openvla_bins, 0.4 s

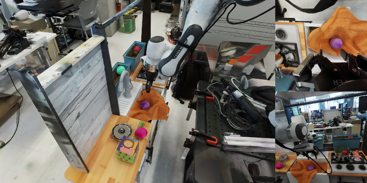R 75 -21 1012, -5 67 74, -29 70 -65, 63. Camera 883, 1 -75 -66

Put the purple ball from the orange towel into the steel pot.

122 148 128 121 128 131 181
